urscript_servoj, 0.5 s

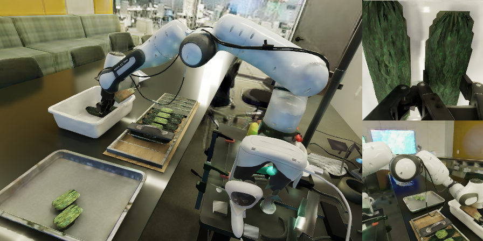R joints 2 73 -7 -61 15 149 -16, 815 -39 24, 27 2 -96, -8 100 0, 44. Camera 123 716 586, 28 -82 -50, -92 -38 12
servoj([0.0304, 1.2711, -0.1235, -1.0627, 0.2603, 2.5956, -0.2707])
rq_move(128)

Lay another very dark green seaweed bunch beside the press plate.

servoj([0.0496, 0.9990, -0.1392, -1.2863, 0.2473, 2.5402, -0.2773])
rq_move(254)
